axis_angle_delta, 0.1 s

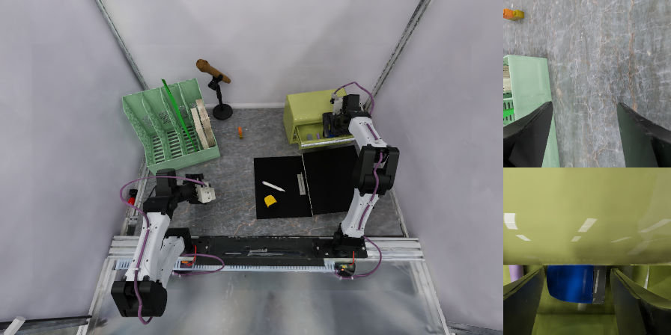R 495 -324 102, 58 9 -81, 12 -99 -2, 66. L 219 227 132, 53 -63 -57, -80 -14 -59, 61. Camera -165 7 948, 49 3 -87, 1 -100 -3

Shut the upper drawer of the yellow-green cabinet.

right position: -1.3 0.0 3.5; rotation: 0.85 -0.53 0.00 1.0; gripper: 6.7
left position: 0.0 0.0 0.0; gripper: 6.2
